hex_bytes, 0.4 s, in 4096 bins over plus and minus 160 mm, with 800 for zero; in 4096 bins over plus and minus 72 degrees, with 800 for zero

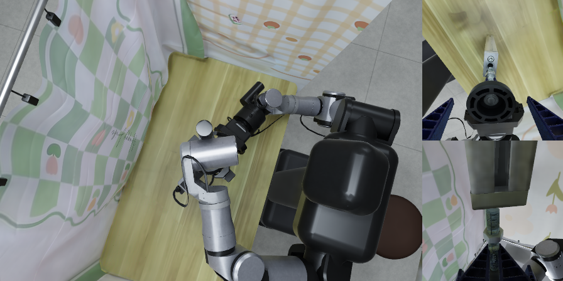R 5 1040 78, -66 -17 -73, 74 1 -67, 11. L 2 985 73, -1 100 -1, -71 0 70, 94. Camera 1423, 0 99 13, 100 0 0

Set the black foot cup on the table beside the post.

7997FC58F7F88A87F3FFF9AB7DB78378589DA2214C
